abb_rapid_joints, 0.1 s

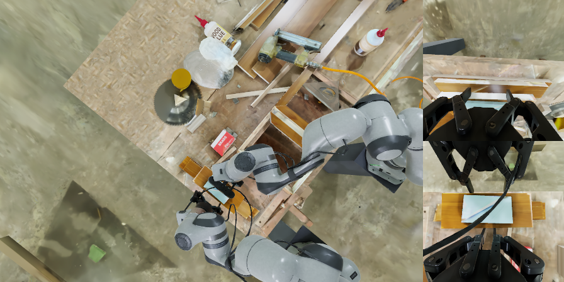R joints 14 47 37 -92 -23 139 -35, 497 237 92, 0 26 -97, 100 1 0, 22. L joints -13 18 27 -131 -45 131 -43, 491 347 78, 1 -42 -91, 100 2 0, 88. Camera 583 227 1494, 5 -5 -100, -77 -64 0
T_ROB_R: MoveAbsJ [14.1,47.4,37.2,-91.9,-23.2,139.4,-35.4], vmax, fine, tool0;
T_ROB_R: g_MoveTo 21.5;
T_ROB_L: MoveAbsJ [-13.2,18.2,27.2,-131.1,-45.2,130.7,-43.5], vmax, fine, tool0;
T_ROB_L: g_MoveTo 87.8;

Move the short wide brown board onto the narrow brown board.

T_ROB_R: MoveAbsJ [16.2,50.8,36.1,-89.2,-23.9,141.1,-35.5], vmax, fine, tool0;
T_ROB_R: g_MoveTo 21.7;
T_ROB_L: MoveAbsJ [-12.2,21.4,25.4,-130.6,-49.9,131.5,-40.3], vmax, fine, tool0;
T_ROB_L: g_MoveTo 88.2;
